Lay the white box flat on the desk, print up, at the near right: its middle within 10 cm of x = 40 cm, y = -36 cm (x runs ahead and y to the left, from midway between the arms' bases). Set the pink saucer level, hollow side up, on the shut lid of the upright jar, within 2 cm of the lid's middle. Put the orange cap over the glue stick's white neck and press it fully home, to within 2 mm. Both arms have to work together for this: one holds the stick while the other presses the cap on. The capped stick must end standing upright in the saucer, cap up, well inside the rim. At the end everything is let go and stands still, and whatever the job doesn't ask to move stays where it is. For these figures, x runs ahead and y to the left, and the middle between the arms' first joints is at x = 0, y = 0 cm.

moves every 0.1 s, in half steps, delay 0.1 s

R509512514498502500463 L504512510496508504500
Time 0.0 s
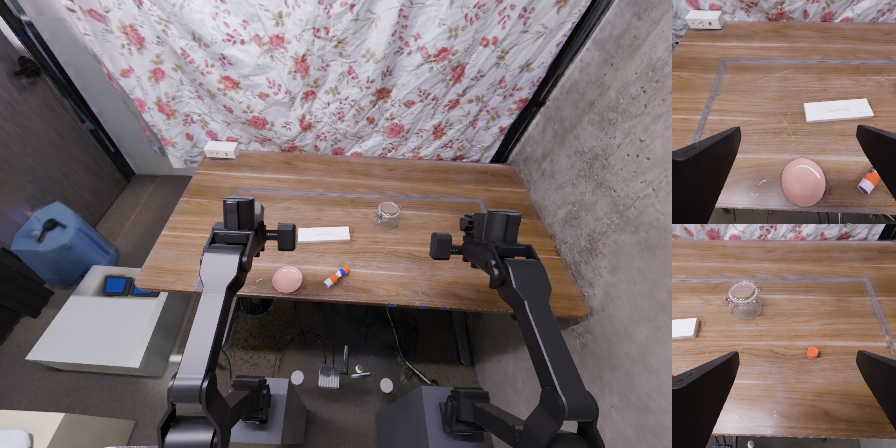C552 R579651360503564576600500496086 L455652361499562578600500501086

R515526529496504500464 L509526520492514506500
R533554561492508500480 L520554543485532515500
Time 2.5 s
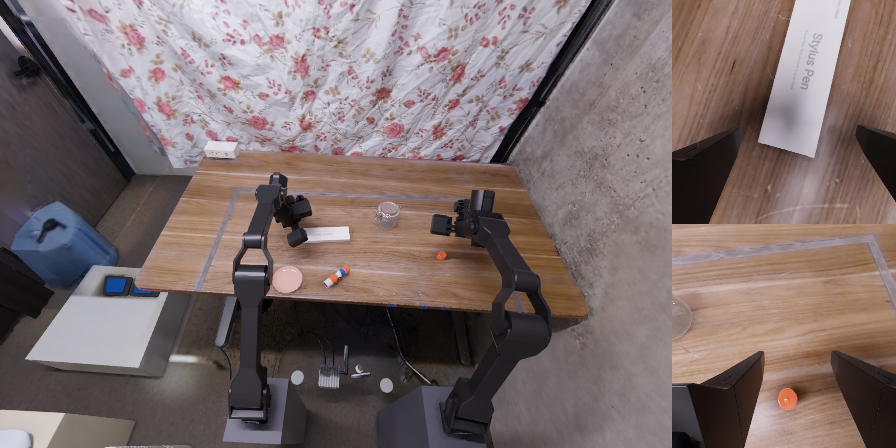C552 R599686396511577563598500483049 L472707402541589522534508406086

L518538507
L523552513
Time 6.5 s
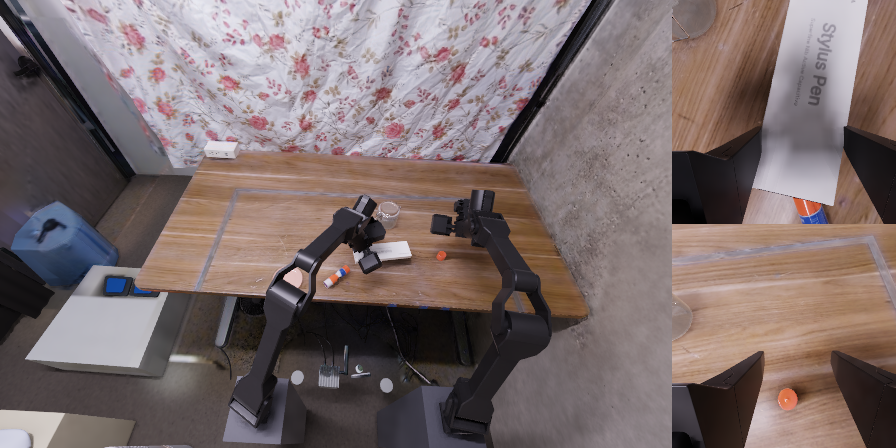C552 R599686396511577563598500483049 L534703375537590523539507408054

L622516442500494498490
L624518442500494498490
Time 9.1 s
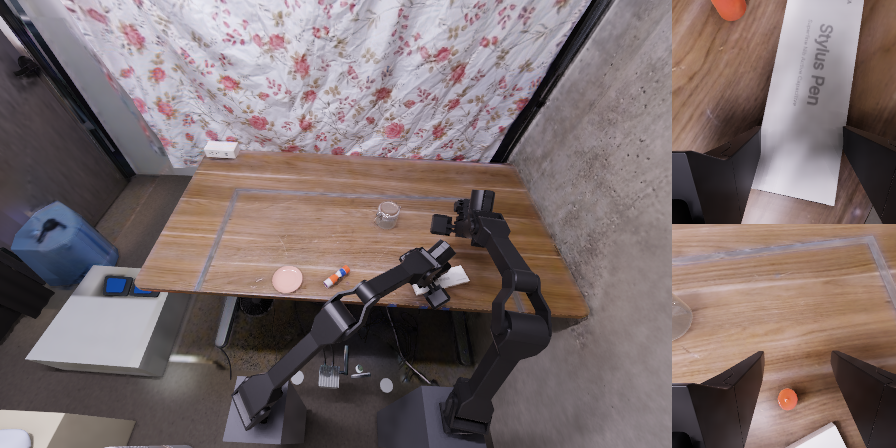C552 R599686396511577563598500483049 L577718358539588527546507412076

L500498500500500500508
L494488496
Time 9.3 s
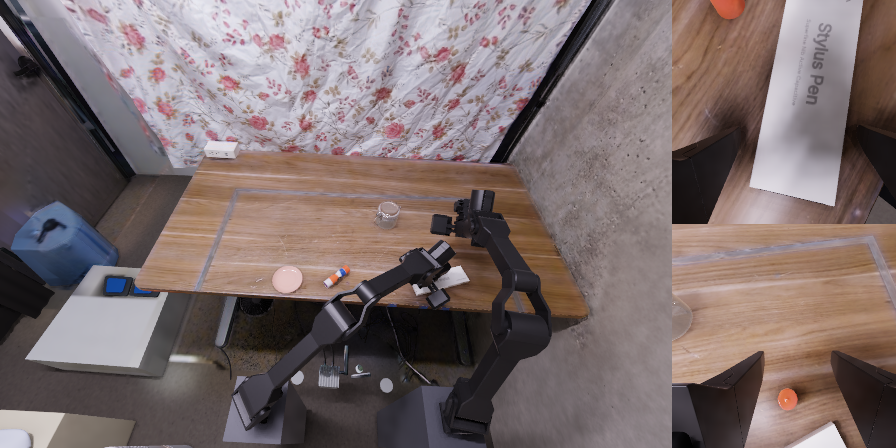C552 R599686396511577563598500483049 L577718358538588527546507412083

L488472491
L455460482502504502500
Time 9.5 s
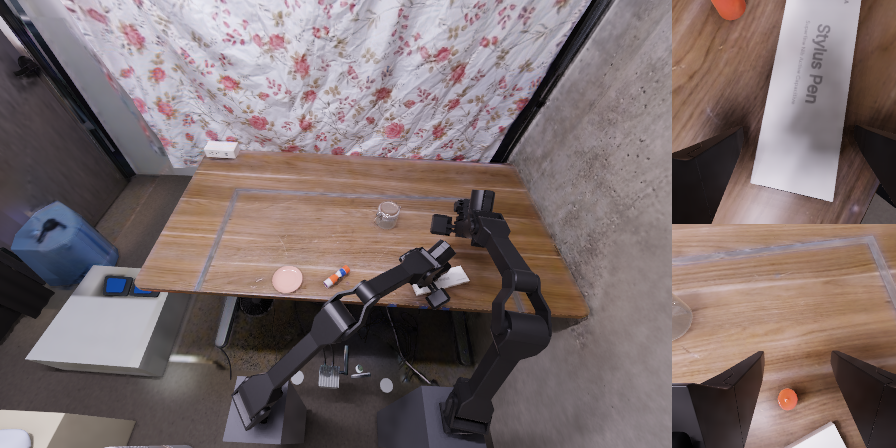C552 R599686396511577563598500483049 L575714356538588527546507411083

L429452475506510504500
L393468479512520507500
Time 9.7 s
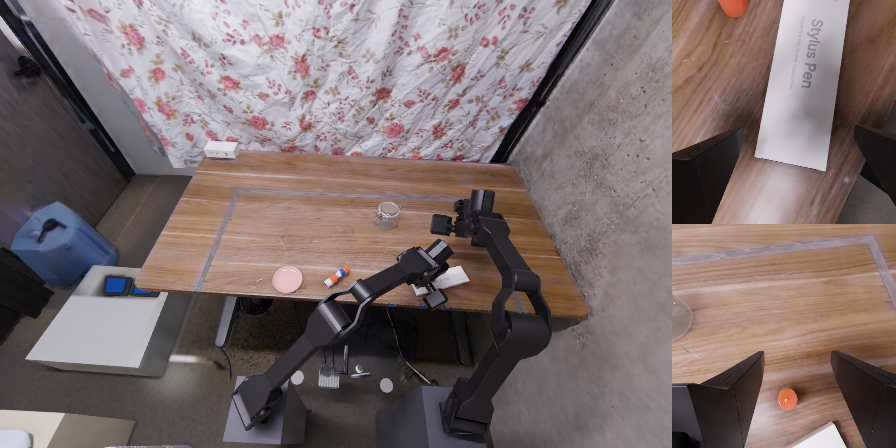C552 R599686396511577563598500483049 L567709354538588528542511410083

L369488484519526511500
L355502482521528515500
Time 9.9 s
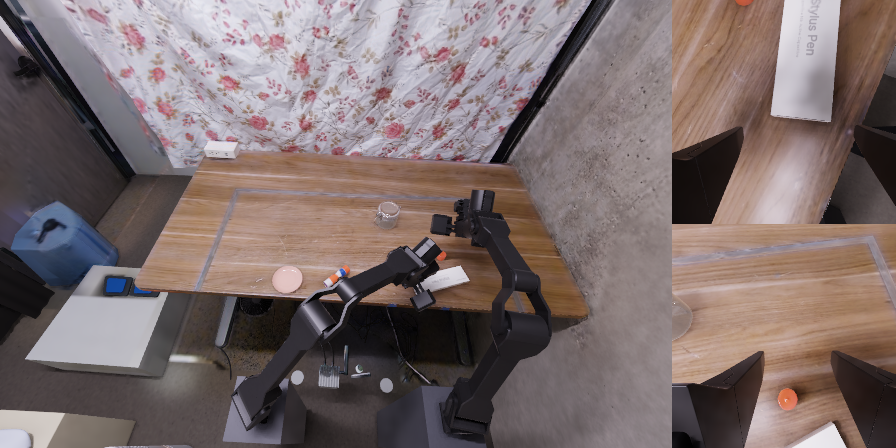C552 R599686396511577563598500483049 L553709352537588530532518407083

L355502482521526515500
L355504482521524515460
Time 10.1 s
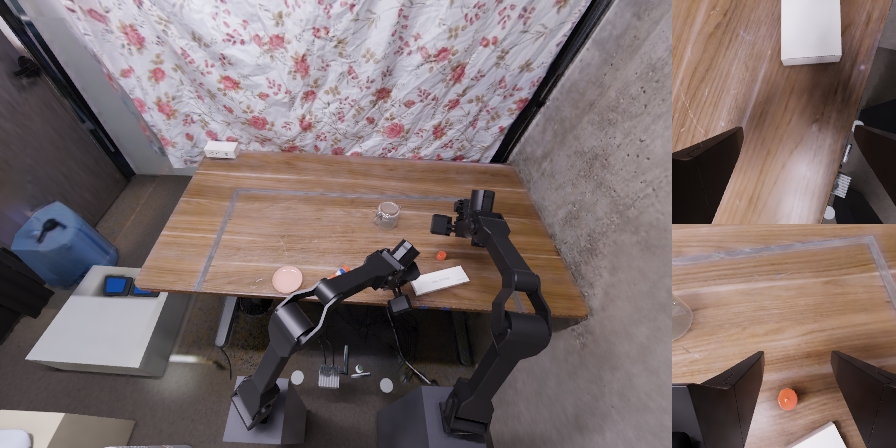C552 R599686396511577563598500483049 L538708351536587532522525406076

L355502484521522517460
L355500484519520517460
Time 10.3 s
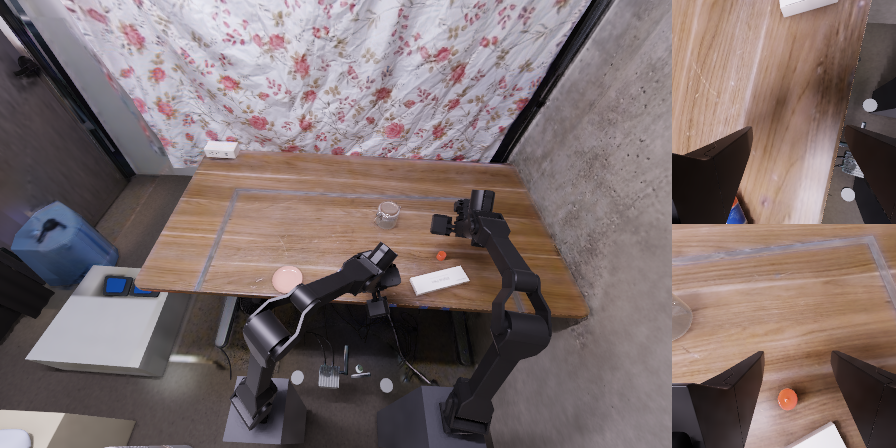C552 R599686396511577563598500483049 L527708350534587535516531406047

L353500485517518519467
L355502484517514519489
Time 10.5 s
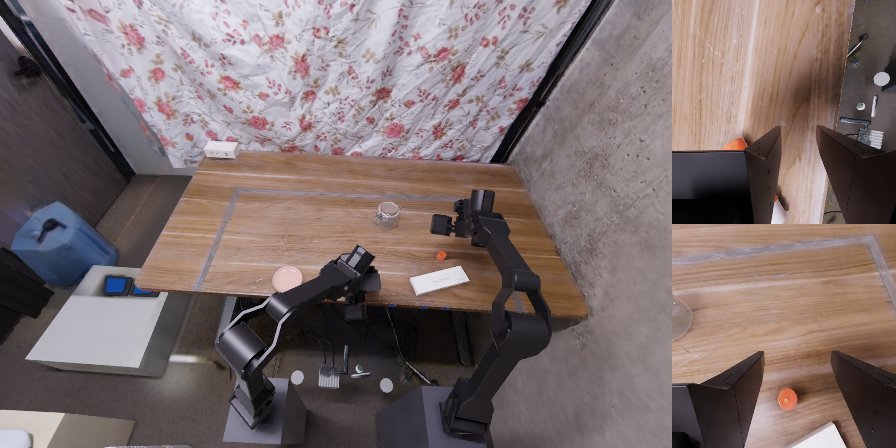C552 R599686396511577563598500483049 L512708348531587538507538408019

L355502482517510521500
L355500482515506521505
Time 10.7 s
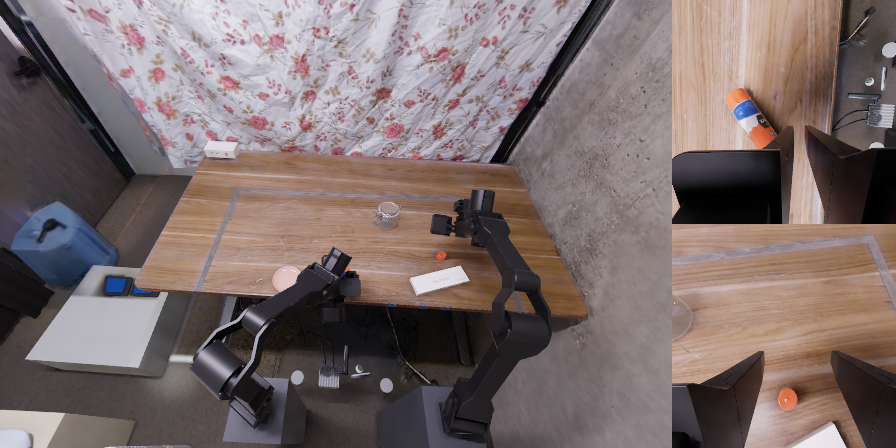C552 R599686396511577563598500483049 L498708346527587542501543410016

L355500484513502523500
L357500484509498524500
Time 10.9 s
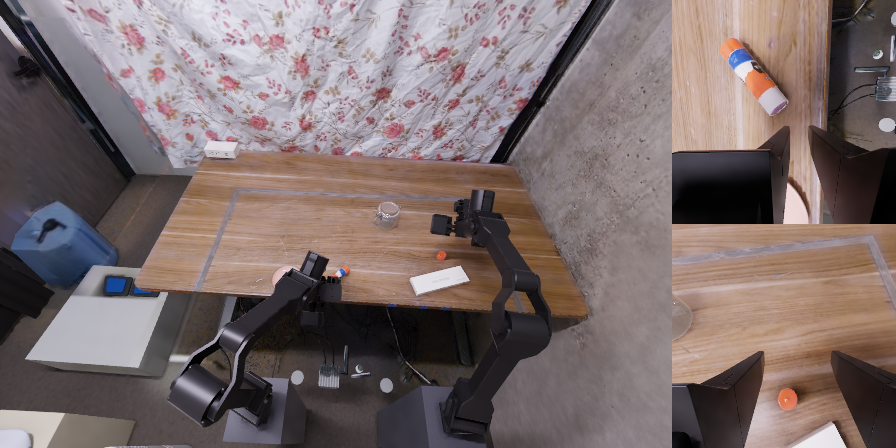C552 R599686396511577563598500483049 L483707345521586546497547412013

L361500484509496524500
L397500487507496518500
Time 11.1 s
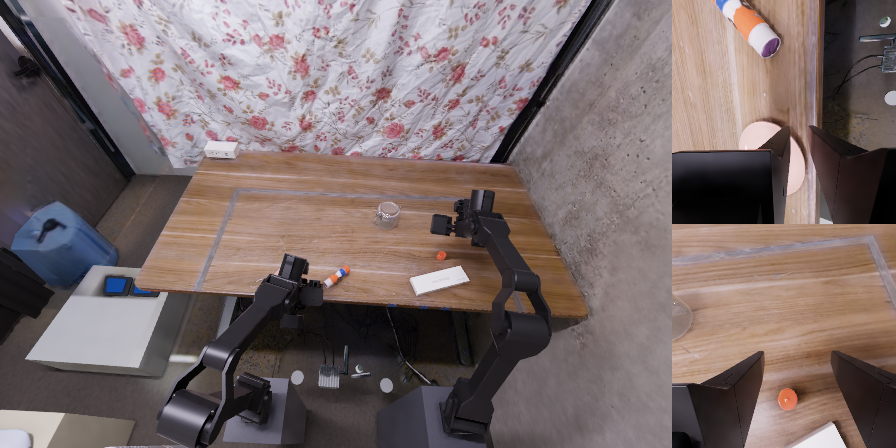C552 R599686396511577563598500483049 L466707343511586549493550414013

L434500491505496512500
L470498497500498506500
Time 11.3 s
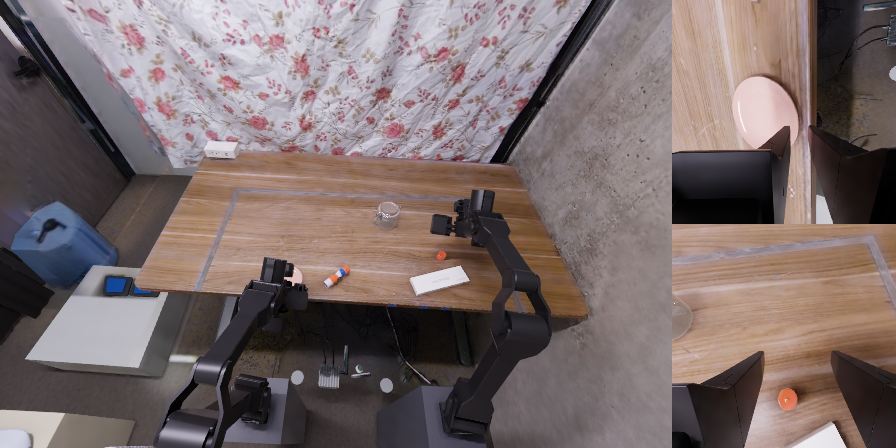C552 R599686396511577563598500483049 L461707342508586550493551414013

L490500498
hold
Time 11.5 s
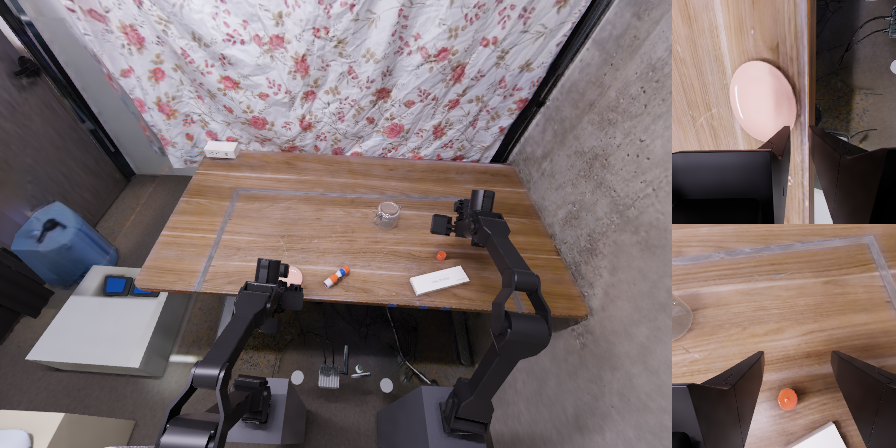C552 R599686396511577563598500483049 L460707342507586550492550414013

hold
hold
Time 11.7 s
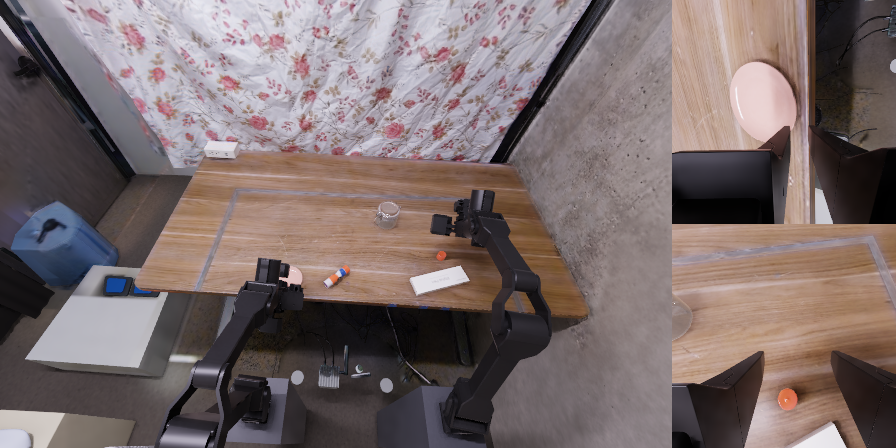C552 R599686396511577563599500483049 L460707342507586550492550414013

R495518488496500500500 L500508506
R491534476492500502500 L503518512
R486572449482500505500 L503538522
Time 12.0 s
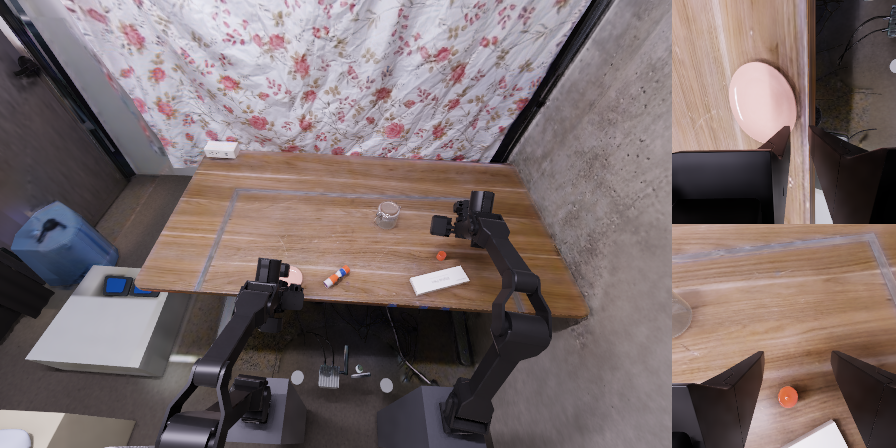C552 R598689394510579561599500483049 L460708343507586550492550414013

R481598431474498505500 L503554532502500500500
R483584441478498503500 L503548526
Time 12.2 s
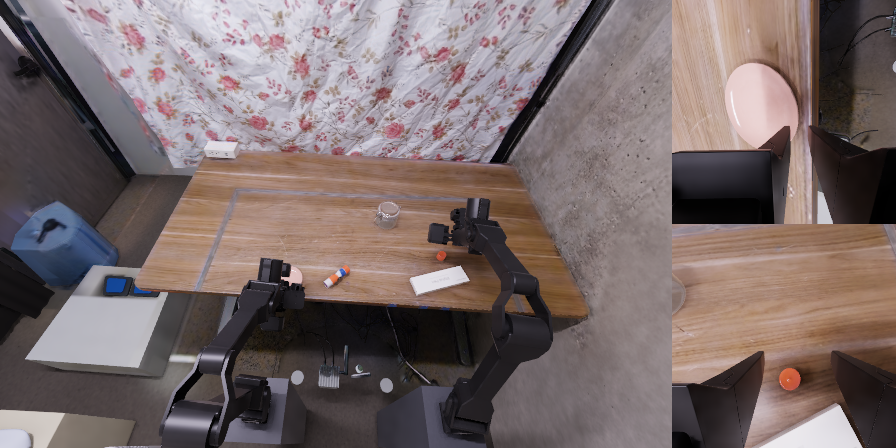C552 R597698387509584554599500483049 L460714346507586550492550414013

R488558458486498503500 L503534520
R495526480494500502500 L501518512
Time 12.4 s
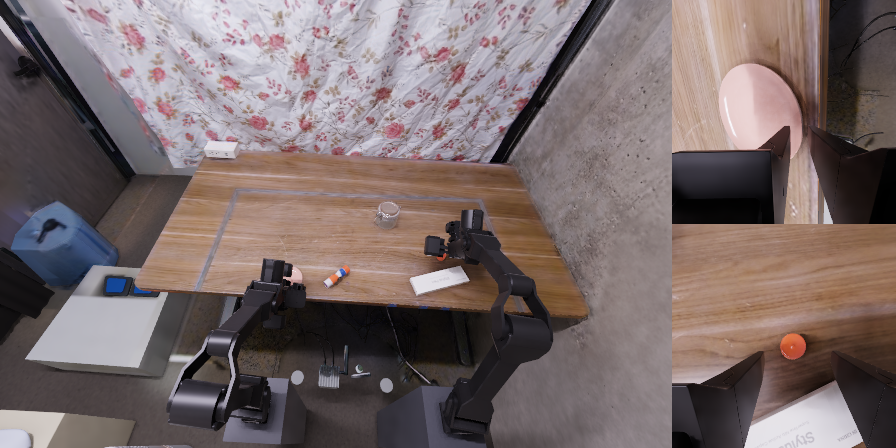C552 R595704382508587549599500484049 L460718349507586551492551414013

R498508494 L500512504
L500506500500500500486
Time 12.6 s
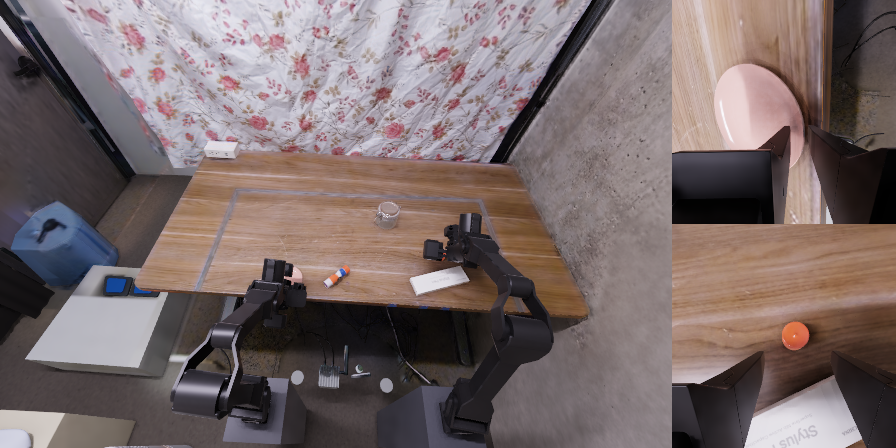C552 R595705382508587549599500484049 L460718349507586551492551414013

L500502498498500500486
hold
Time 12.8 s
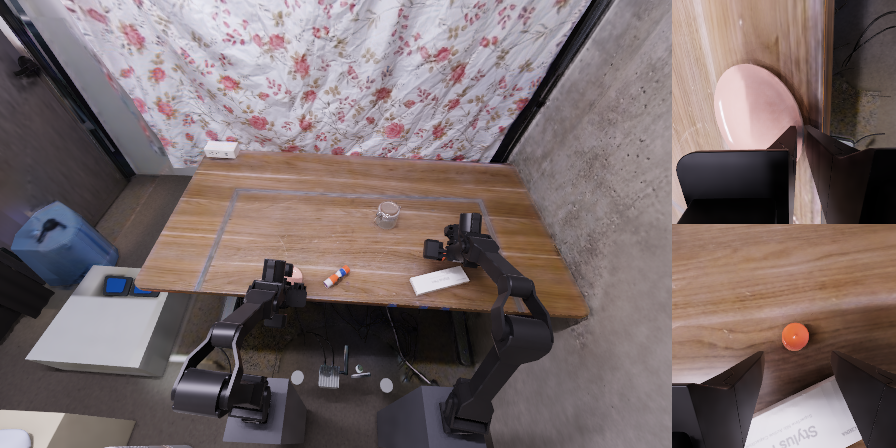C552 R595705382508587549599500484049 L460718349507586551492551415004

hold
L500494500504500500500
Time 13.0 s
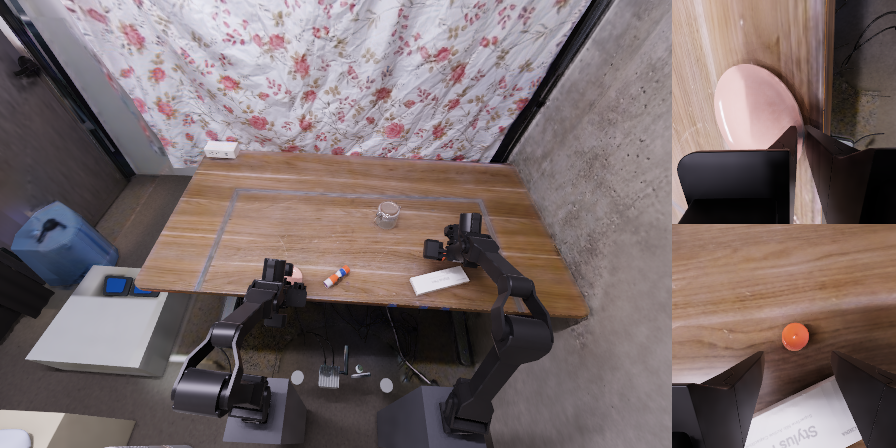C552 R595705382508587549599500484049 L460718349507586551492551414004

L500484500506500500496
L515462511514504497496
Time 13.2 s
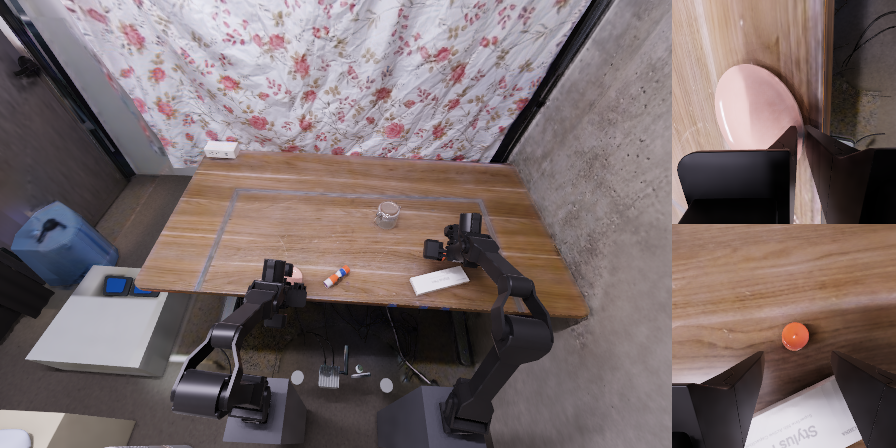C552 R595705382508587549599500484049 L461716349508584553492554416004

L529444525522508497497
L548436540528514495497
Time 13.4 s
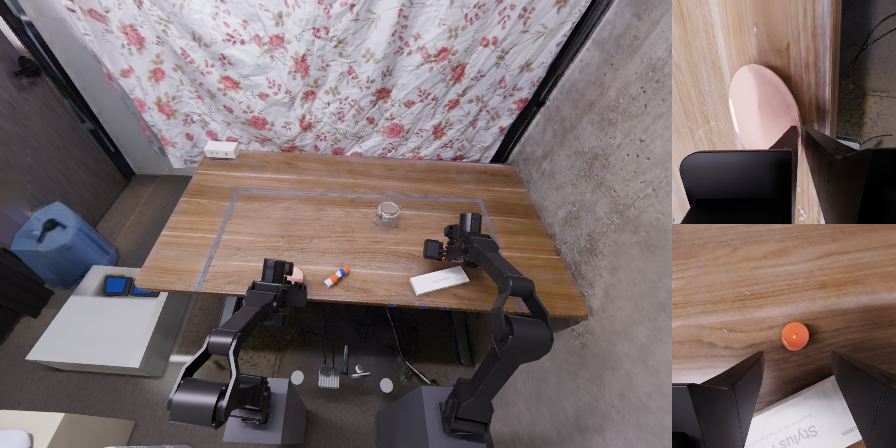C552 R595705382508587549599500484049 L464711352511580559490560421002

L560434547530518495500
L566432553530518495500
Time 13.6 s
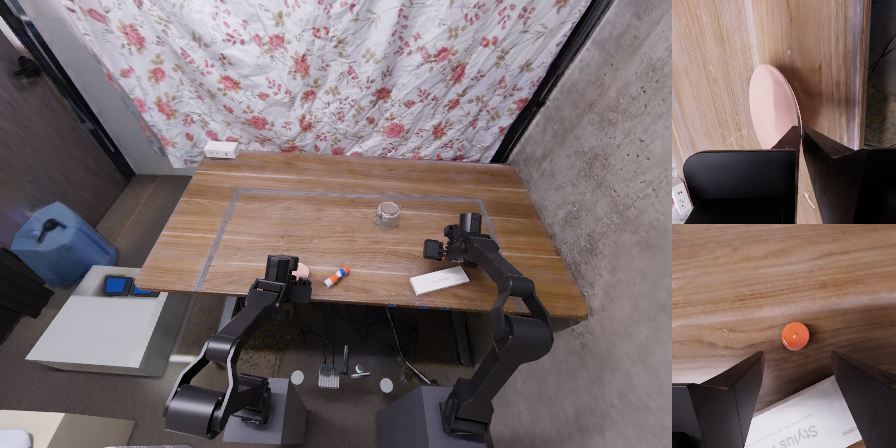C552 R595705382508587549599500484049 L471704358516573566486568428001

L568434553528516493500
L566436553528514493499
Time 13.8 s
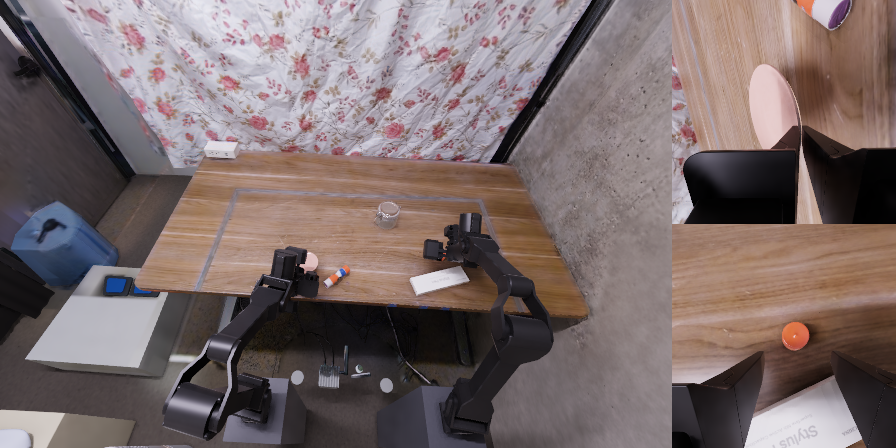C552 R595705382508587549599500484049 L476699362521568571484574434001

L562438549528514493499
L546454536520510493499
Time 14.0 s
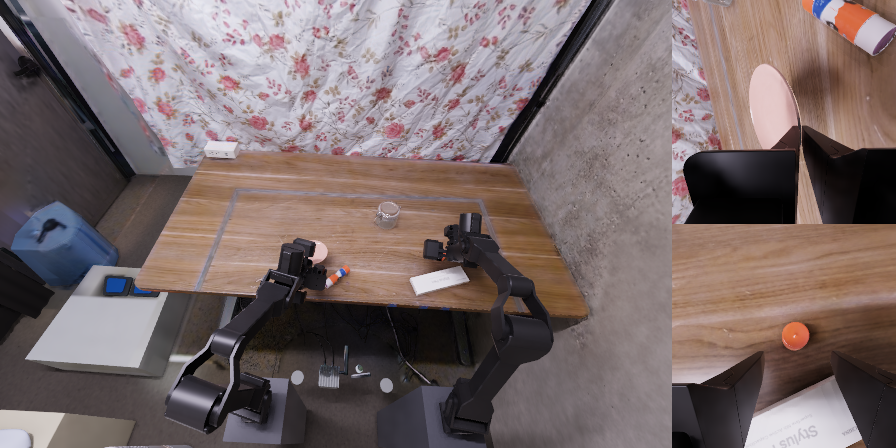C552 R595705382508587549599500484049 L484692368527558577483581444001

L529470525512506495499
L513486511506502498499
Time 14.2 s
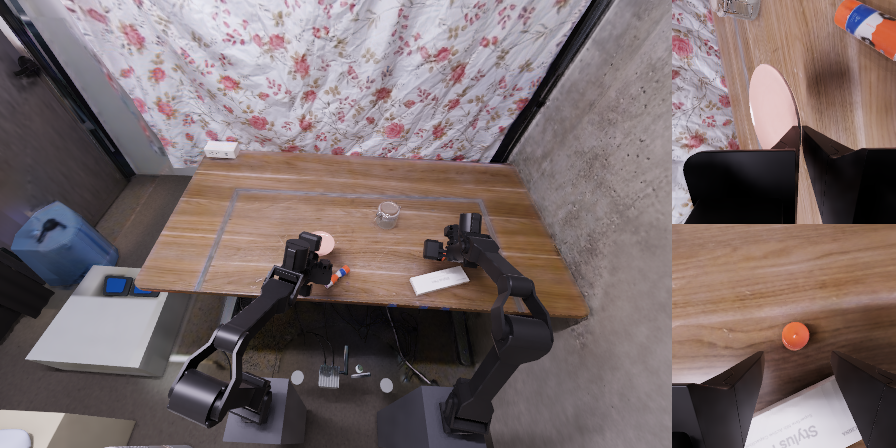C552 R595705382508587549599500484049 L486690370529556578483583447001

L504496504
hold
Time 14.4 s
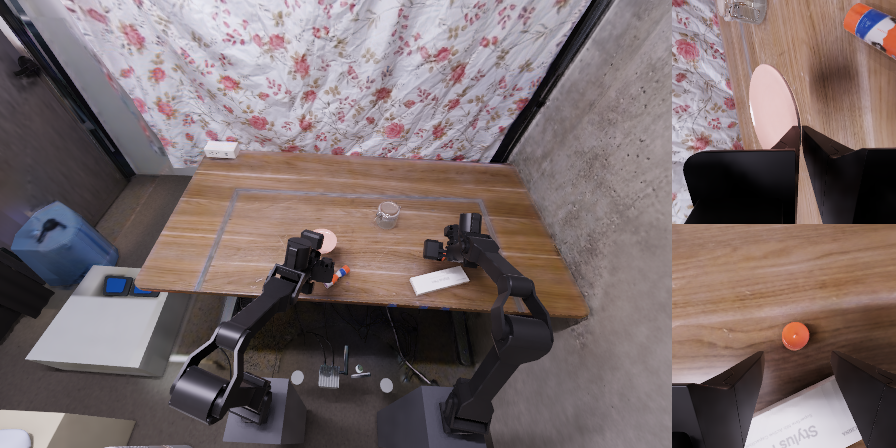C552 R595705382508587549599500484049 L486690370529555578484584448001

hold
hold
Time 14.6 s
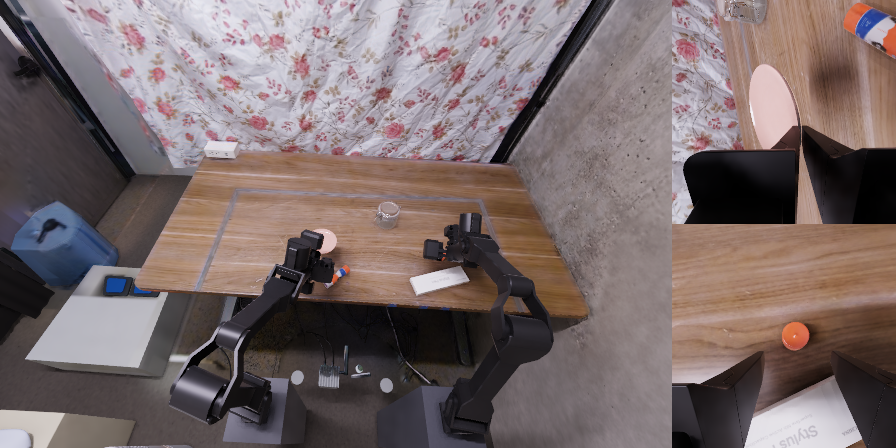C552 R595705382508587549599500484049 L487690371529555578483583448001

hold
L515498511500502500499
L529498523500506500499
L562498547500510500499
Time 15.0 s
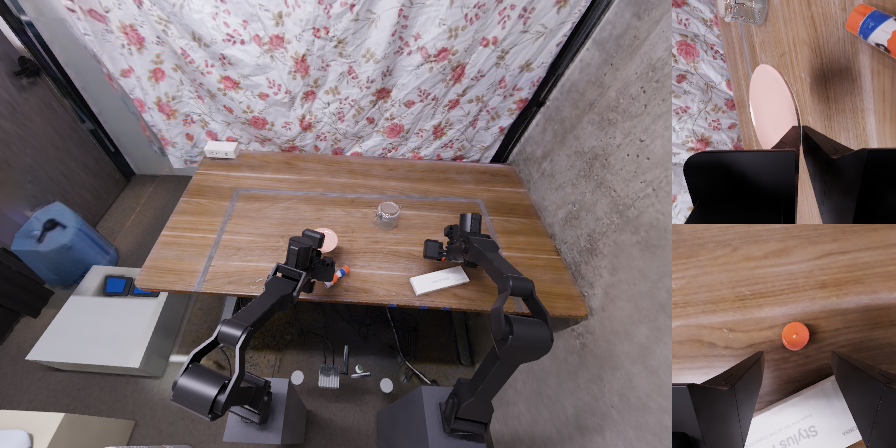C552 R595705382508587549599500484049 L489690372530555578483583448001

L587500566500514500499
L604496577502516500499
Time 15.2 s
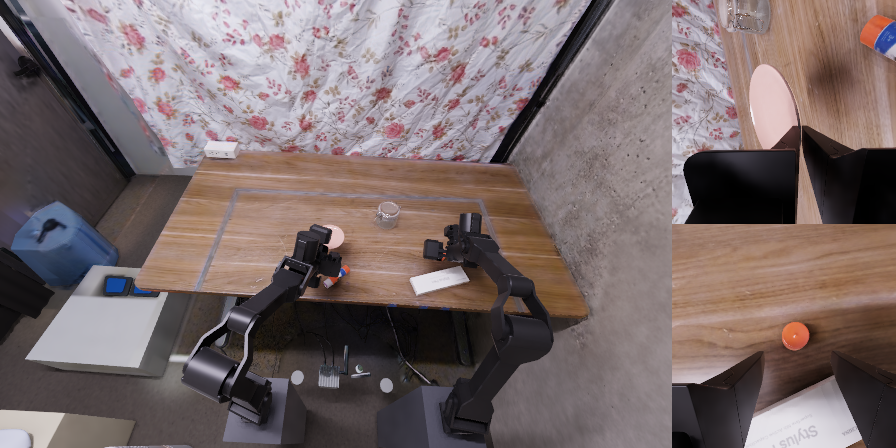C552 R595705382508587549599500484049 L500690381535555576479583449001

L606494581502514500499
L608496583502512500499
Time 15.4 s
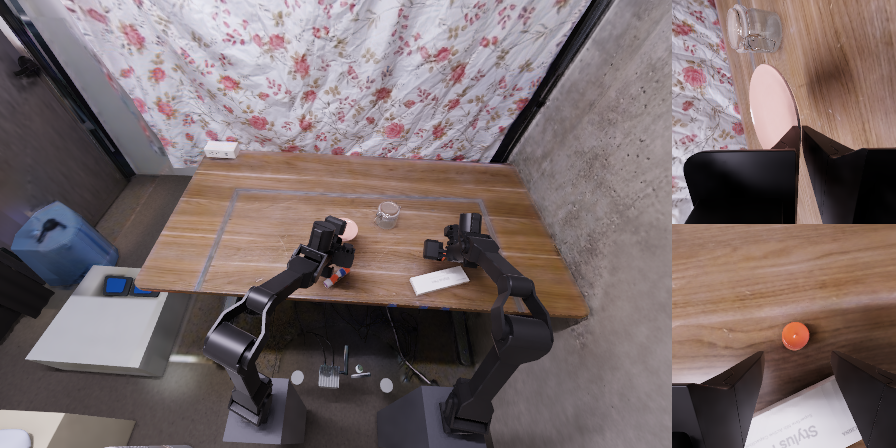C552 R595705382508587549599500484049 L508690387538555575478584450001

L608496581500512500499
L606498581500512500499
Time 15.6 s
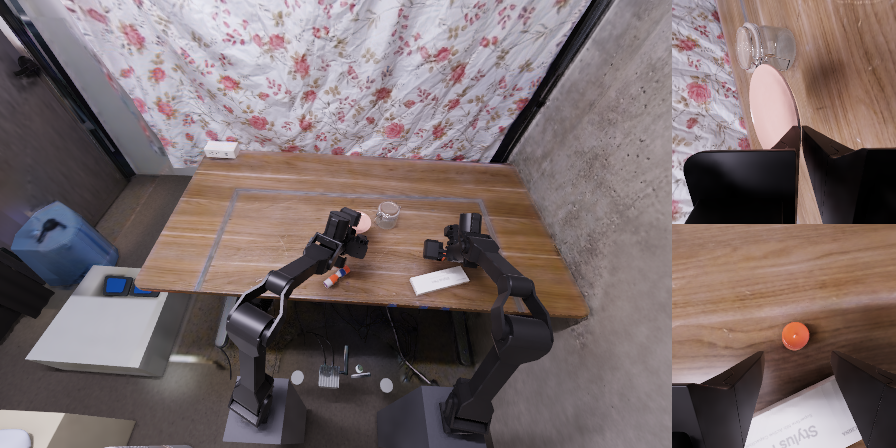C552 R595705382508587549599500484049 L522690398542555572475584451001

L606496581500510500499
L606496581500510500499
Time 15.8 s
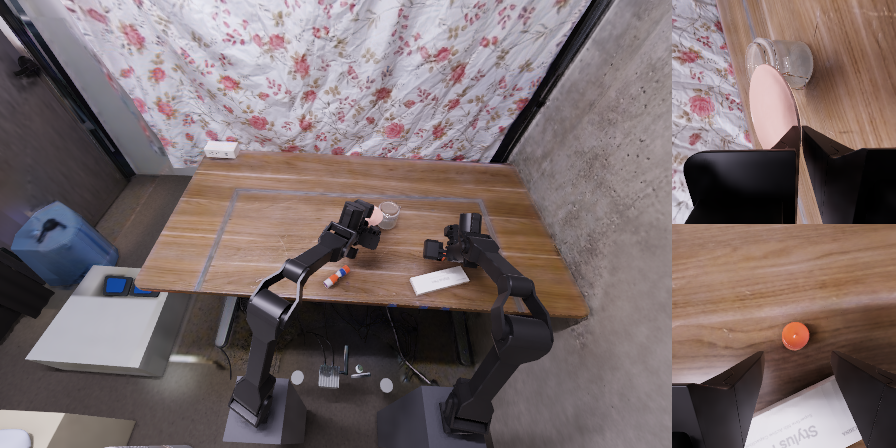C552 R595705382508587549599500484049 L530691404544555571474584452001

L608496581500508500499
L573510555
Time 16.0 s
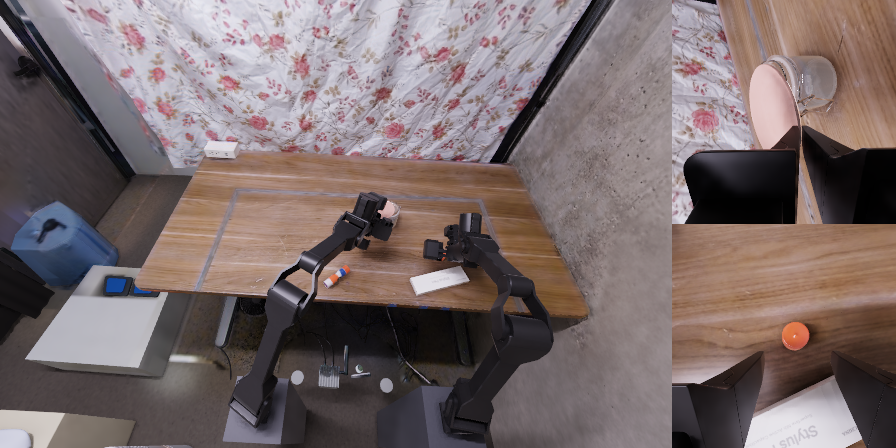C552 R595705382508587549599500484049 L541691413546555570472584453001

L537526530502502500499
L513526511
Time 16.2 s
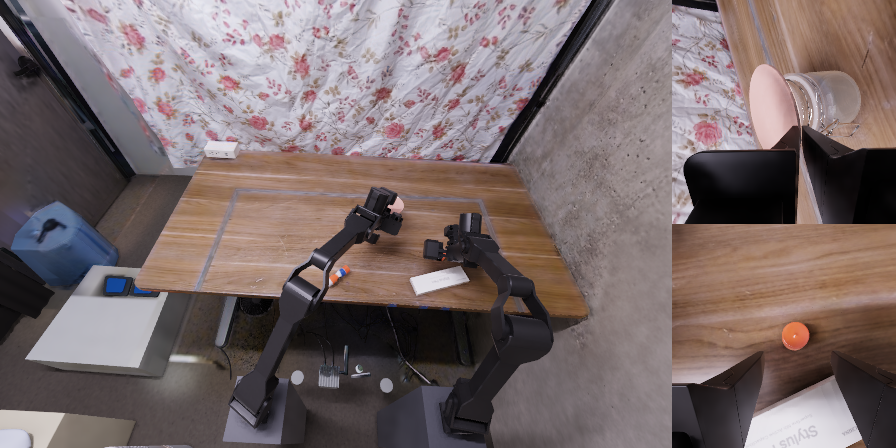C552 R595705382508587549599500484049 L545694416547555569471584453001

L504514504
hold
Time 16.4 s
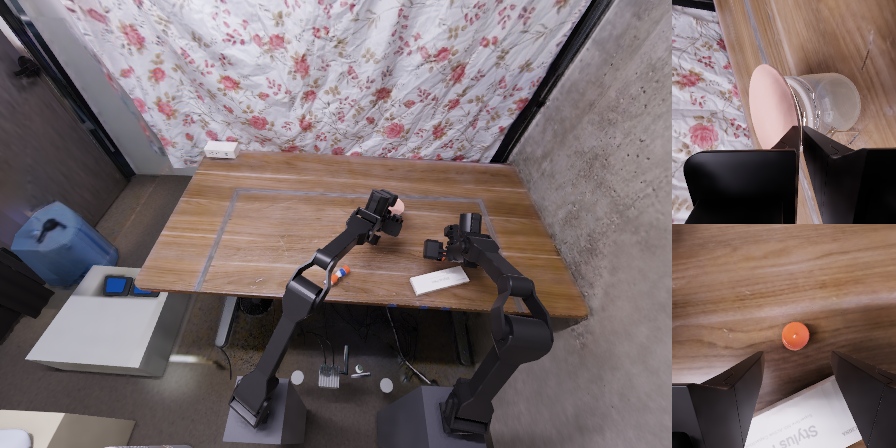C552 R595705382508587549599500484049 L545695416547555569471584454001

hold
hold
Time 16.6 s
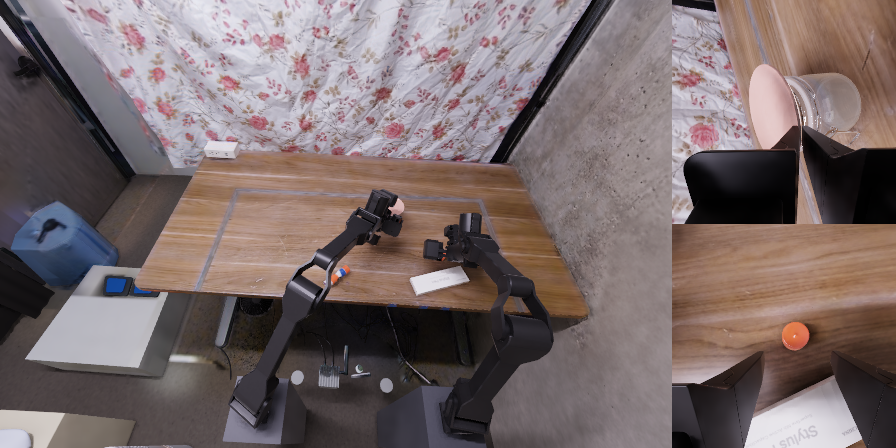C552 R595705382508587549599500484049 L545695416547554570471584454002

hold
R502508504 L498500502500500500515
R502516508 L500500500498502500515
R503536522 L500500500500500500513
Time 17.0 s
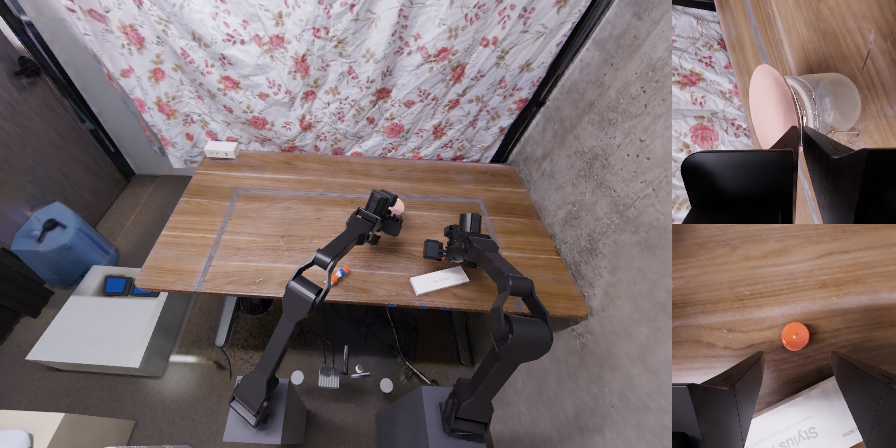C552 R595707383508587549599500484049 L545695416547555569471584453017

R505548532
R503542528 L496494490
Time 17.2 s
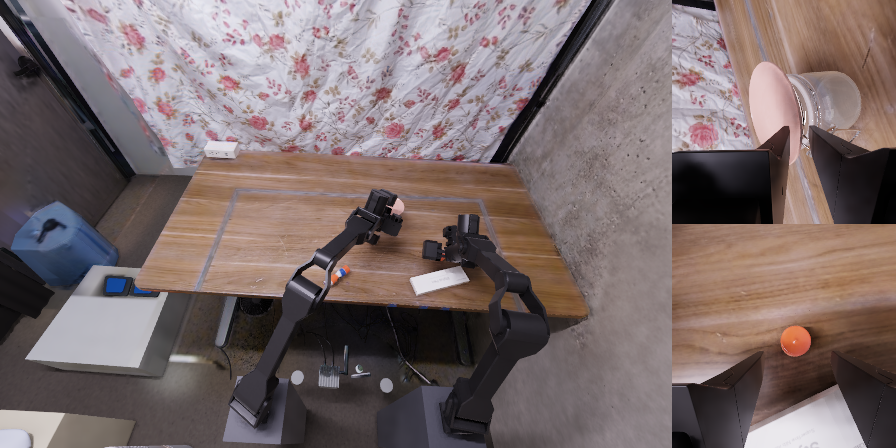C552 R596713386508587548599500484049 L545695416547555569471584453015

R503532520 L489488482
R501518514 L477488469483486487500
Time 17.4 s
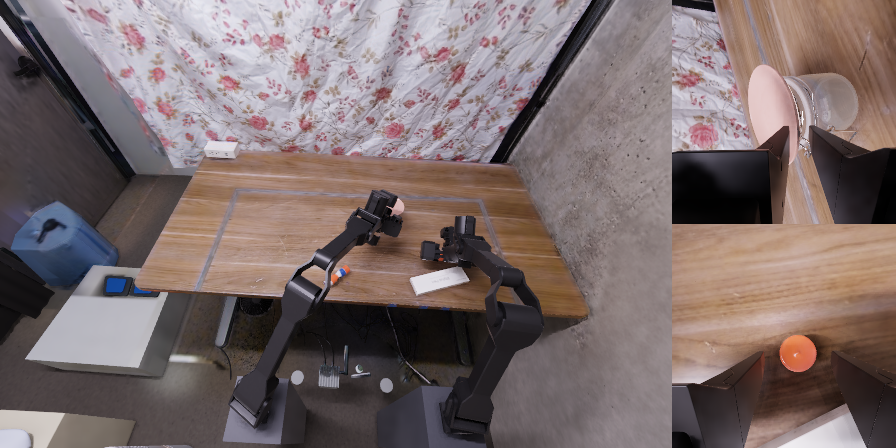C552 R596715387508587548599500484049 L544694414547555569471584453015

R502510508 L468488459469474471500
R502502504502500500460 L468496459456462460500
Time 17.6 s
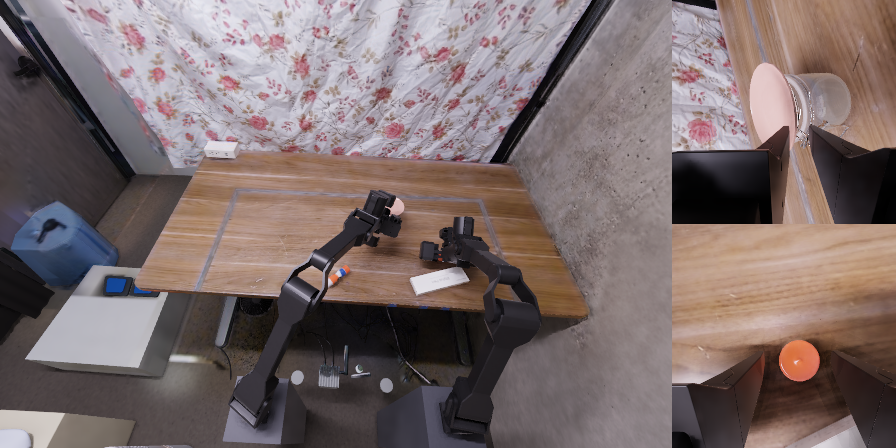C552 R596716388508587548599500484049 L542693410546557568483581443015

R500500502502500500460 L474508467454456458500
R500502500500500500465 L477512473452452458500
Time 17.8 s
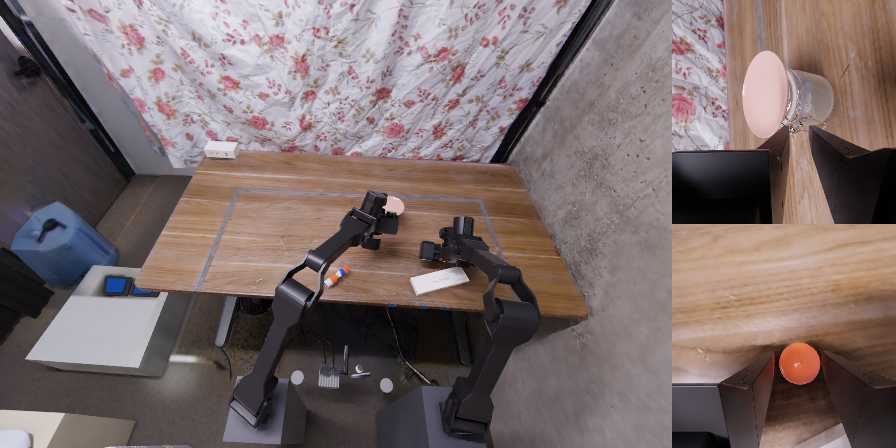C552 R596716388508587549599500484022 L538693406543563565510569428015

R500500500500500500479 L477510473452450458500
R502498502500500500479 L477510473454448460500
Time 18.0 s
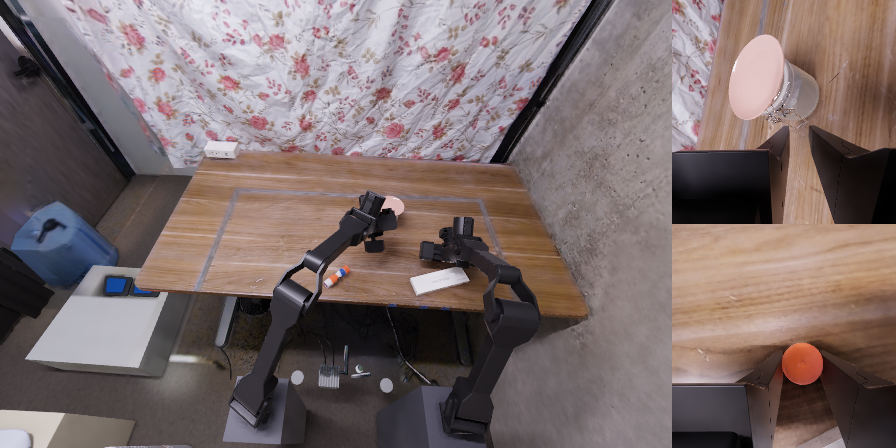C552 R596716388508587549599500484022 L537694403541566563527557422015

R500500500500500500479 L477510473456446462500
R500490500 L477512473456444462500
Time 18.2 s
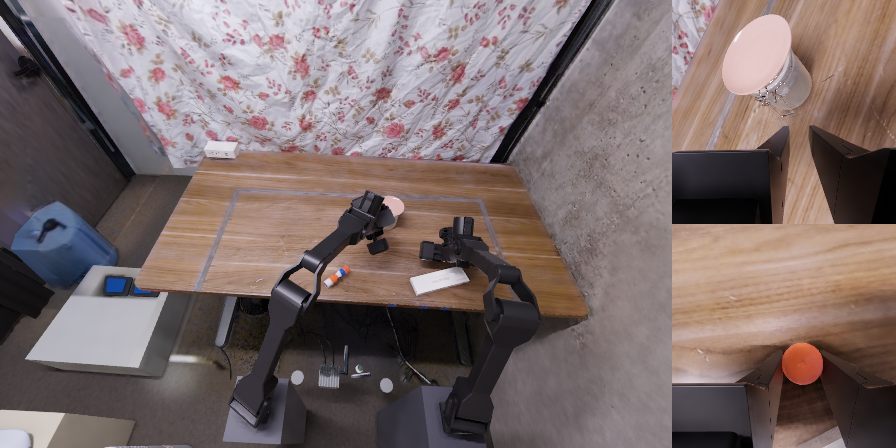C552 R596716388508587549599500484022 L535695400538570560548541422015

R500484498 L477512471456442464500
R500460500 L477510471456442466500
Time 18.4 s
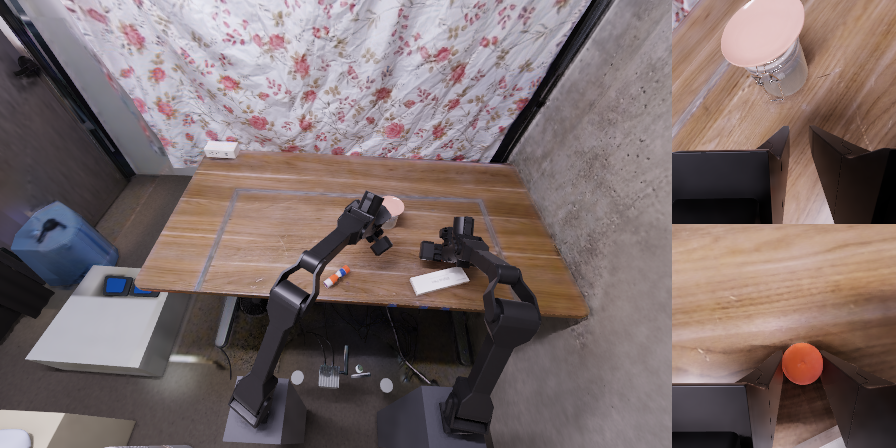C552 R596715388508587549599500484022 L533696397535574557568522430015

R500442500 L475510473458440466500
R500448502 L477508473461438468533
